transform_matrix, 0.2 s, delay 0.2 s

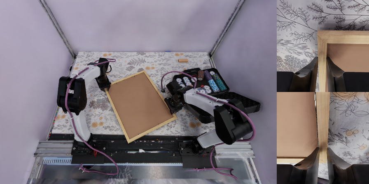R 217 -191 29, 14 11 -98, 45 -89 -3, 16. L 382 254 36, 20 15 -97, 46 -89 -4, 15. Camera -121 11 854, 51 2 -86, 0 -100 -2
right matrix: 0.881 0.451 0.144 0.217 0.439 -0.892 0.108 -0.191 0.177 -0.032 -0.984 0.029; gripper: 0.016
left matrix: 0.868 0.457 0.195 0.382 0.434 -0.889 0.147 0.254 0.241 -0.043 -0.970 0.036; gripper: 0.015

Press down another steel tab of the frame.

right matrix: 0.960 0.203 0.195 0.177 0.199 -0.979 0.043 -0.181 0.199 -0.002 -0.980 0.035; gripper: 0.000
left matrix: 0.941 0.224 0.255 0.441 0.215 -0.974 0.063 0.214 0.262 -0.004 -0.965 0.047; gripper: 0.000
